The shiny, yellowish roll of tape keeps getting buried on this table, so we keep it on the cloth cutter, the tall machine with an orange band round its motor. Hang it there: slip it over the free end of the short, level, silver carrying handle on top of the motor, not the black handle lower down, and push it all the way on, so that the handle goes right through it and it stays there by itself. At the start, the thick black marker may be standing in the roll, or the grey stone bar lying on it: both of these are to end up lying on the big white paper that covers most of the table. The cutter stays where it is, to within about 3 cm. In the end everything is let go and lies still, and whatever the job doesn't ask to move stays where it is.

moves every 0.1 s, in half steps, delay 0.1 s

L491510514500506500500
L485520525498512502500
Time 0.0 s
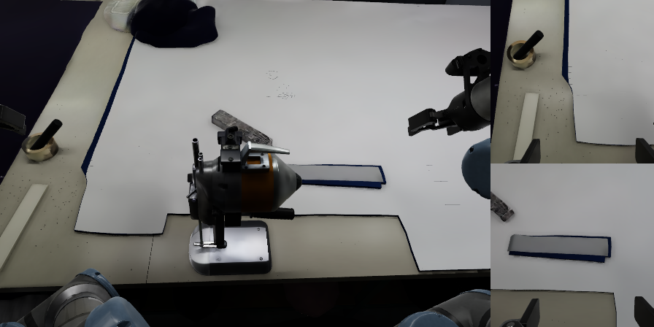C550 R607620377496588546600501506087 L382619367501588547600498502087

L463544560496528504500
L445566591494542506500
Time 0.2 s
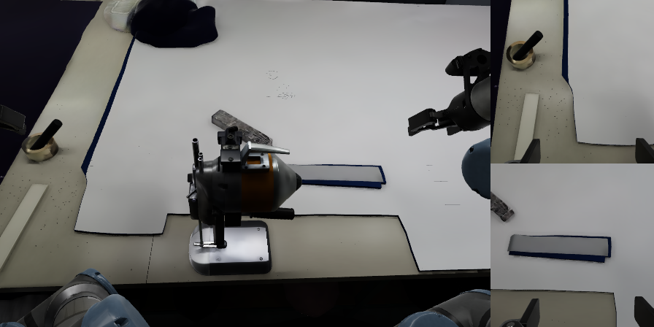C550 R607620377496588546600501506087 L381620368502589546600498500087

L430590623492556508500
L416604644492566508500
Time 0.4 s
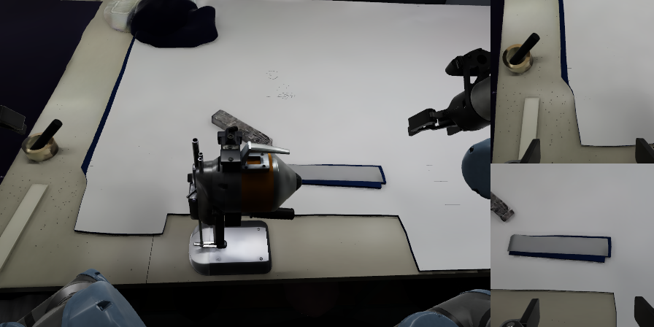C550 R607620377496588546600501506087 L378624373504589545600499492087

L410612656491572510500
L405618663491576510500
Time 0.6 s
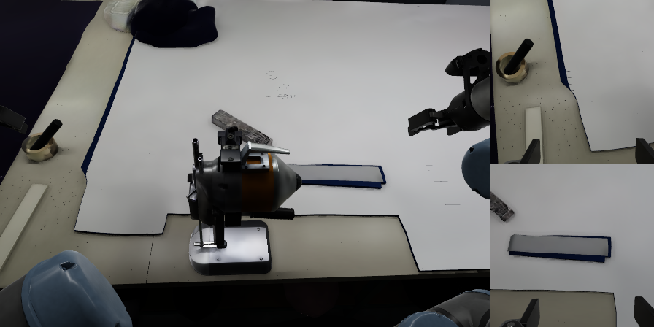C550 R607620377496588546600501506087 L373630381509590542598500479087

L403622665491578510500
L401622667491578510500
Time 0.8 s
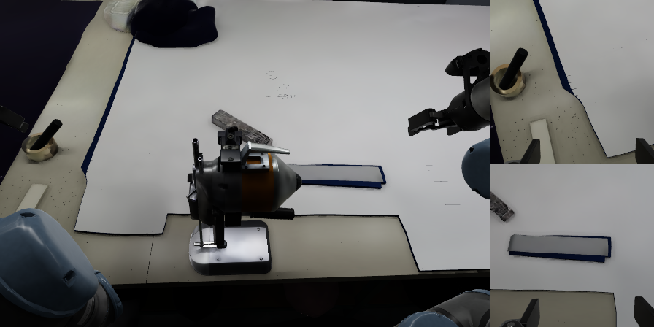C550 R607620377496588546600501506087 L367637390513591539593502464087

L401624667491578510500
L401624667489578509500
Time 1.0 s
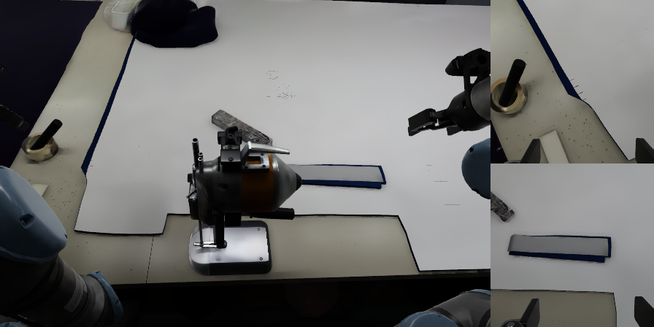C550 R607620377496588546600501506087 L361644400518592534586503449087

L401626667489578509500
L401626669489578509500
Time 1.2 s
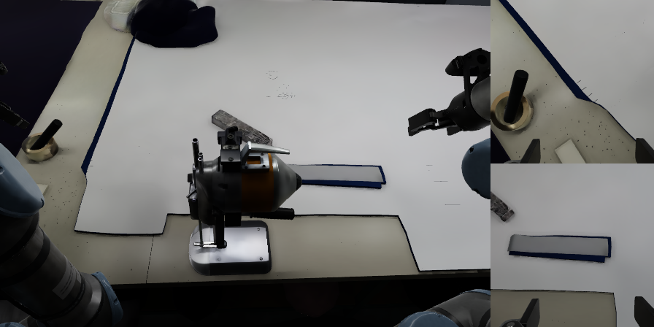C550 R607620377496588546600501506087 L355651410521593529577503436087

L401626667489578509500
L399626667489578509500
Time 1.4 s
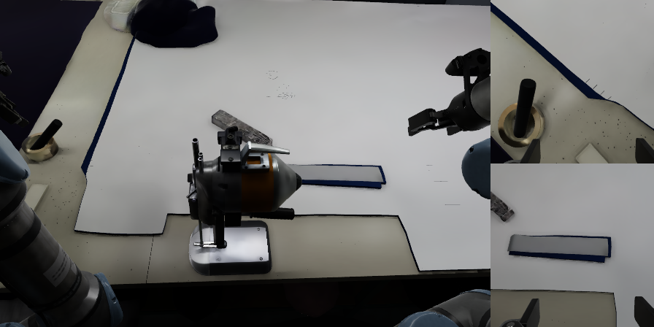C550 R607620377496588546600501506087 L349659420523594524565503424087

L403624661489576509500
L406620655489574509500
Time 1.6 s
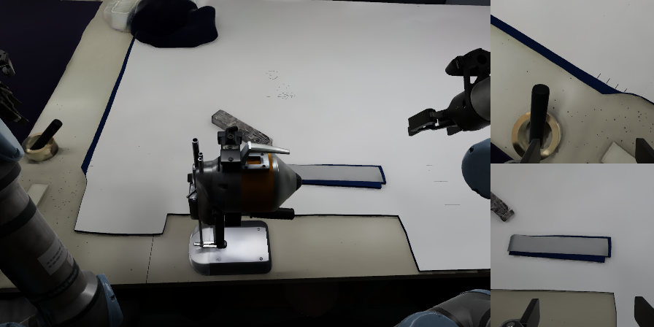C550 R607620377496588546600501506087 L343666430525595518552502415087

L423600630492562508500
L438582605494550506500
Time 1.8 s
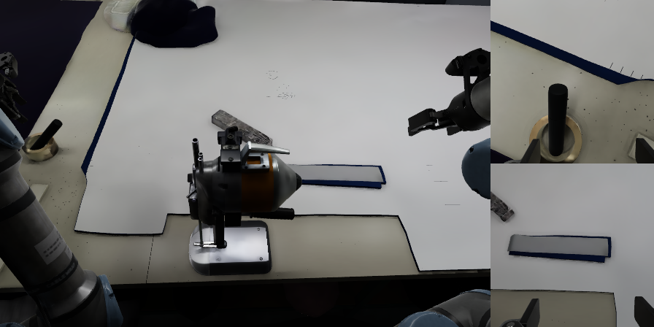C550 R607620377496588546600501506087 L337673440525596512538501408087

L460554570496532504500
L476534543498520502500
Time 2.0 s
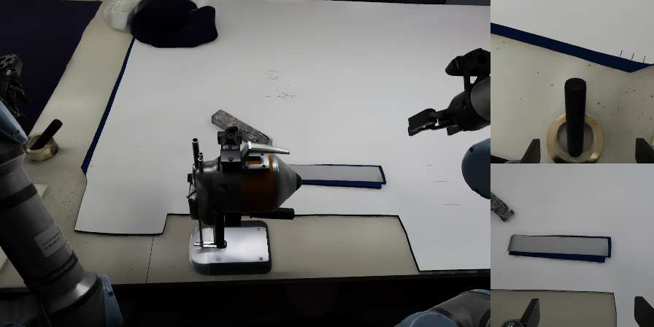C550 R607620377496588546600501506087 L333678447525597507528500404087

L487518521500510502500
L493510512
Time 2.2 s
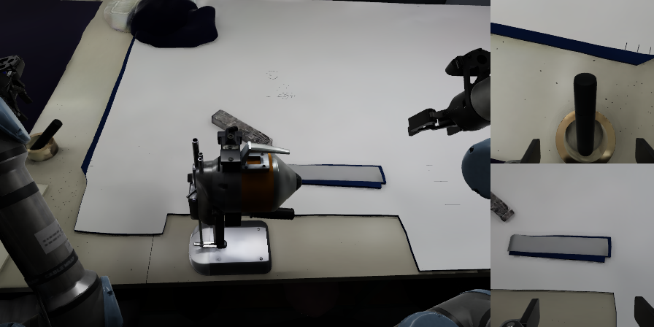C550 R607620377496588546600501506087 L331681450525597506523500403087

L498504506
L500502504
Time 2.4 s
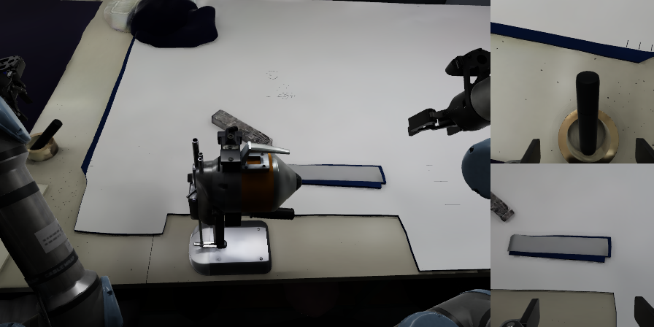C550 R607620377496588546600501506087 L331681450525597505522500402087

hold
hold
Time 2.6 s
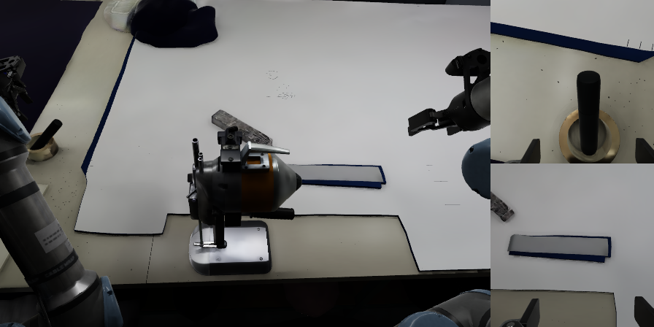C550 R607620377496588546600501506087 L330682451525597505522500402087

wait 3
L504512496
L510524495498496500500
L522554491498492500500
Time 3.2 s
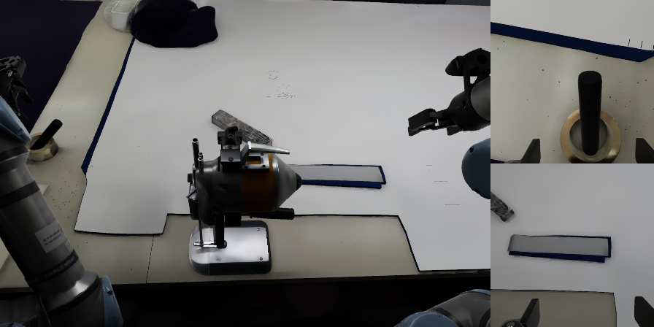C550 R607620377496588546600501506087 L331682451524597506521500402087

L533580490498490500500
L536598492500490500500
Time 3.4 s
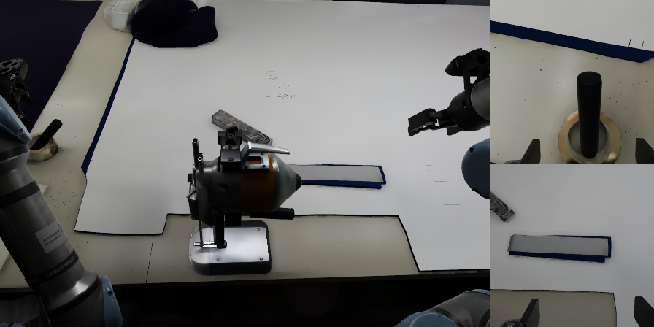C550 R607620377496588546600501506087 L332685450524597505523500403087

L538612494500490500500
L534606496500494500500
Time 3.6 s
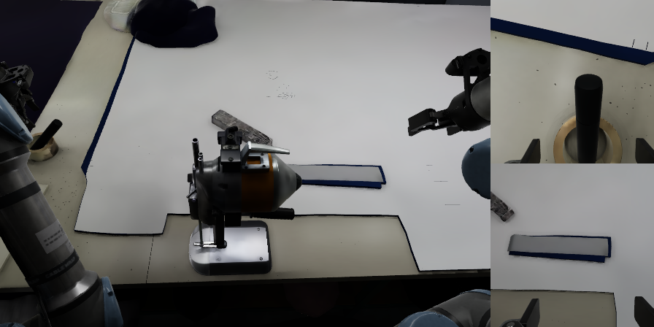C550 R607620377496588546600501506087 L334691450524597506525500403087

L532596500
L524578499
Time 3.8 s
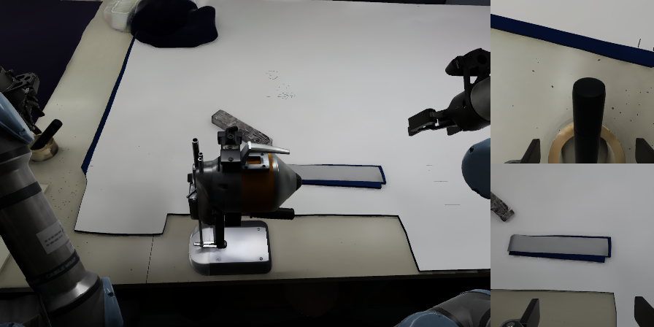C550 R607620377496588546600501506087 L336697450524597506526500404087

L518558501
L512538501500500498460
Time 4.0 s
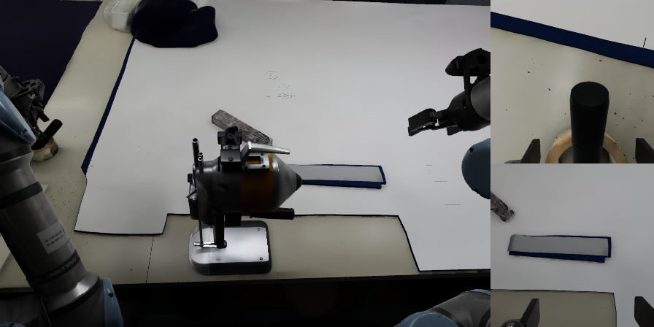C550 R607620377496588546600501506087 L337702450524597506527500404087

L508522500500500498460
L504512498500500498460
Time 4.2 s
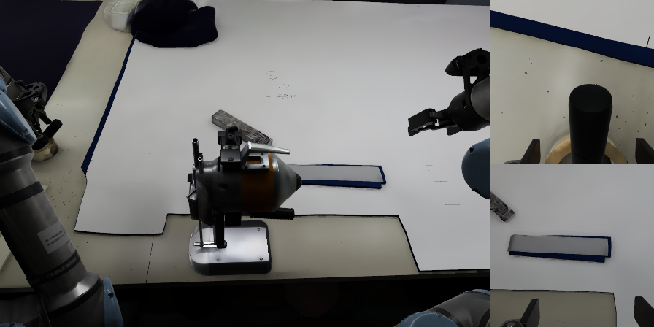C550 R607620377496588546600501506087 L338704450524597506527500404087

L504508498
L502504498500500500460
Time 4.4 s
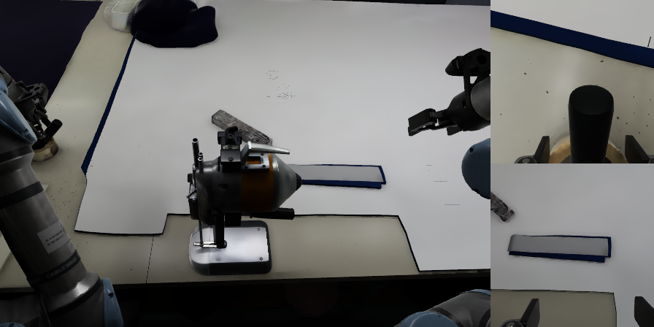C550 R607620377496588546600501506087 L338705450524597507527500404065

L502504498500500500460
L500502498500500500460
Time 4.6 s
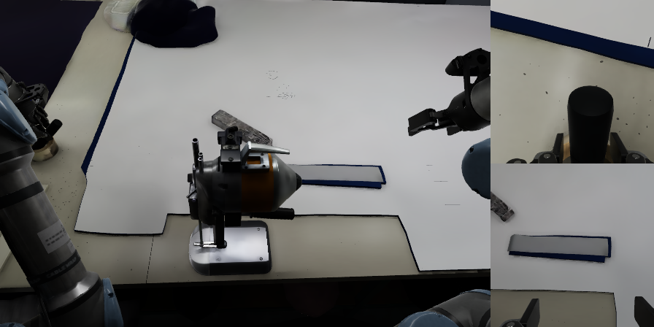C550 R607620377496588546600501506087 L338706450524597507527500404047

L500500500500500500460
L500498500500500500466
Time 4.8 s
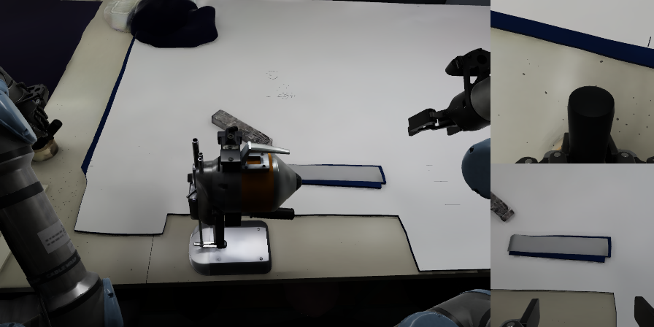C550 R607620377496588546600501506087 L338706450524597507527500404033

L500498500500500500467
L500498500500500500467
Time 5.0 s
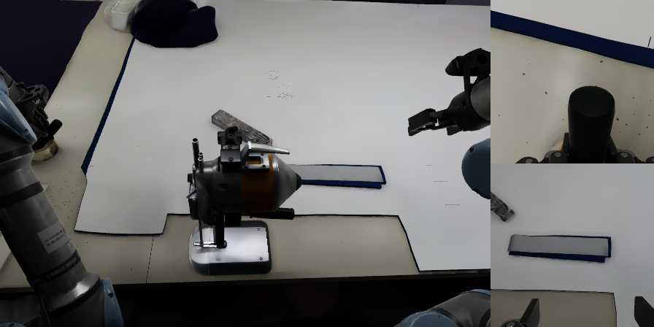C550 R607620377496588546600501506087 L338706450524597507527500404033

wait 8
L502490502
L506484502
L516460505
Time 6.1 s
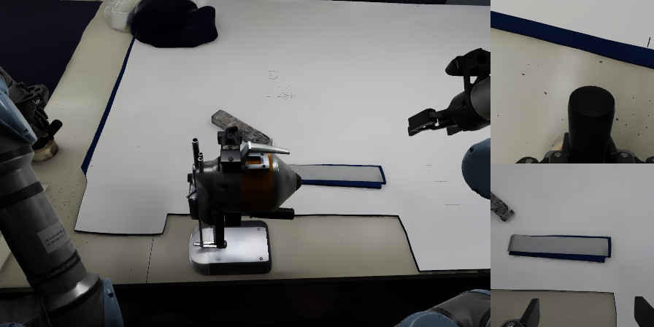C550 R607620377496588546600501506087 L339706450524597506527500404033

L526436509
L541410514500498502490
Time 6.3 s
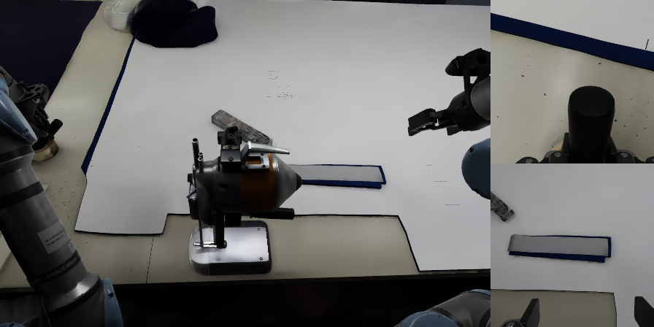C550 R607620377496588546600501506087 L339704450524597506527499404033

L553392517
L581404516491486510490
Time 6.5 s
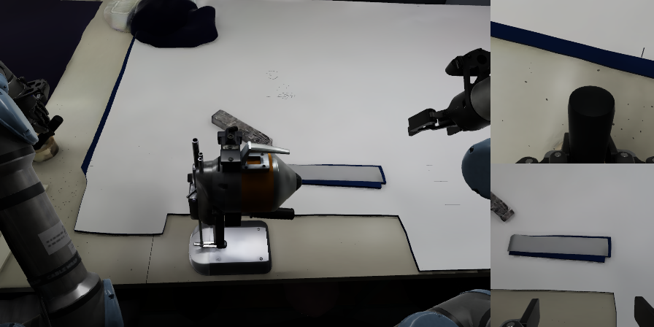C550 R607620377496588546600501506087 L342700450524597506527499404033

L605422514485478519490
L638462509474462533490
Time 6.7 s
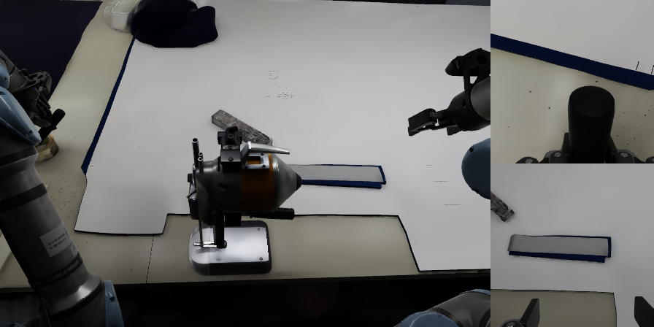C550 R607620377496588546600501506087 L346694451523597505529498404033

L664496507468448542490
L682524503461438550490
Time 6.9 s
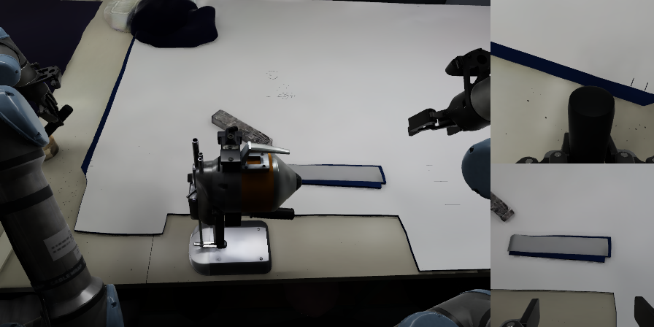C550 R607620377496588546600501506087 L354691452518598502535495406033

L694542500459432556490
L700554498457430558490
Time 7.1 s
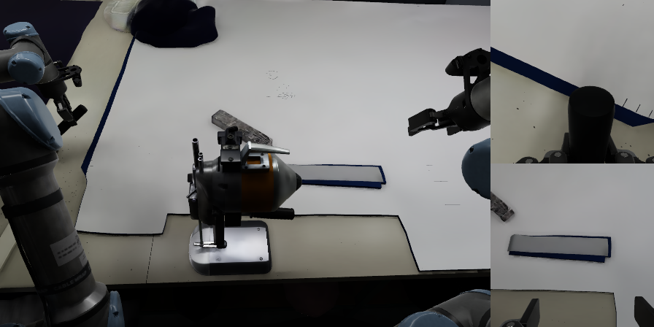C550 R607620377496588546600501506087 L364692452508600495547492412033

L704560499455428560490
L702562499455430560490
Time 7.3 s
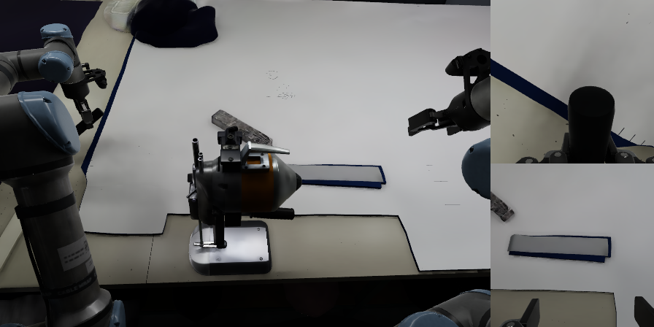C550 R607620377496588546600501506087 L377695452498599486560490421033

L702562499457430560490
L674570497463440552490
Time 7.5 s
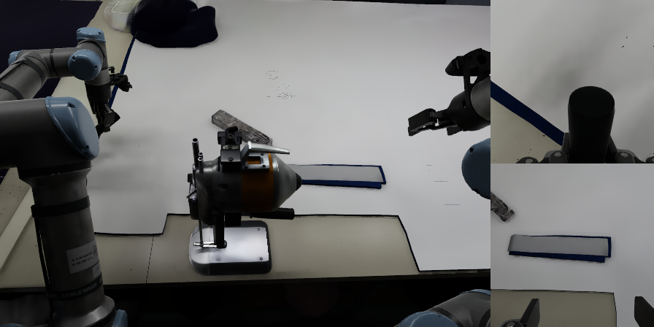C550 R607620377496588546600501506087 L389699452489596475573491432033

L648576498468450546490
L602584497478466533490
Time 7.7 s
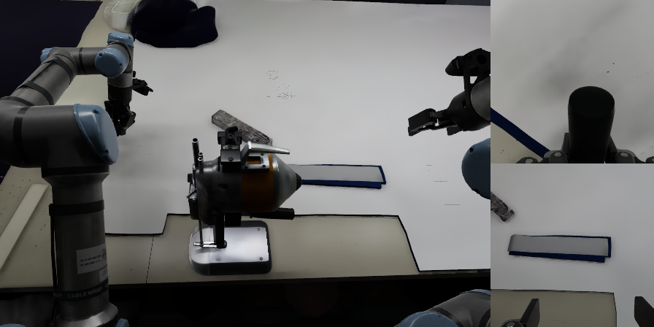C550 R607620377496588546600501506087 L400703452483592465582494443033

L564590497487478521490
L536582500493488512490
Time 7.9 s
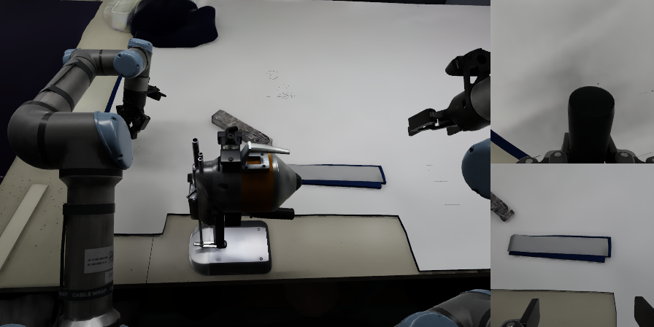C550 R607620377496588546600501506087 L407708452479588458587498451033

L516572501496494506490
L508554502
